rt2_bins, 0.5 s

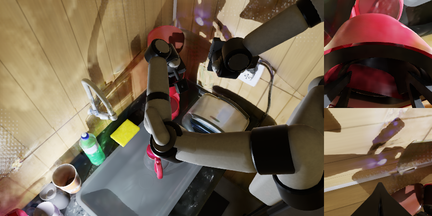R 353 -156 519, 55 -80 -25, -7 25 -96, 0. L 498 -65 341, 30 -13 -94, 38 92 -1, 69. Camera 114 440 1064, 35 -43 -83, -78 -62 0

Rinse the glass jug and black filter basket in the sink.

0 128 128 128 128 128 128 255 127 128 147 128 129 128 65
